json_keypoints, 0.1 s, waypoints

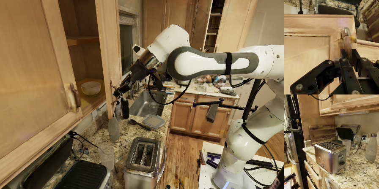R 543 254 608, 64 30 -71, -44 90 -1, 15. Camera 225 684 848, 38 -82 -43, -91 -42 0
{"arm": {"points": [466.7, 217.4, 692.7, 551.1, 238.0, 608.1, 535.7, 269.9, 607.9]}}

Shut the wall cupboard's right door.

{"arm": {"points": [525.2, 256.0, 692.9, 607.5, 275.2, 607.1, 600.7, 294.3, 607.2]}}
